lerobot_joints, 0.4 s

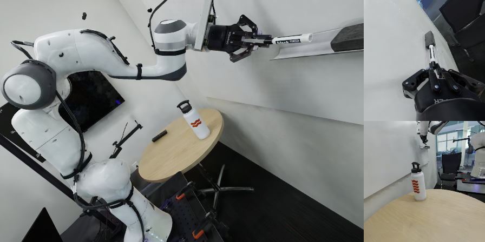R joints 48 1 -49 -116 -71 128 -25, 647 -169 456, 41 -77 -49, -72 6 -69, 17. Camera 269 -598 598, 12 92 -37, 77 -32 -55
{"j1.pos": 47.6, "j2.pos": 0.7, "j3.pos": -49.4, "j4.pos": -116.0, "j5.pos": -70.6, "j6.pos": 128.1, "j7.pos": -25.3, "grip.pos": 19}

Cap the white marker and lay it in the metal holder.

{"j1.pos": 46.6, "j2.pos": 3.9, "j3.pos": -50.1, "j4.pos": -115.5, "j5.pos": -69.9, "j6.pos": 131.5, "j7.pos": -24.1, "grip.pos": 1}
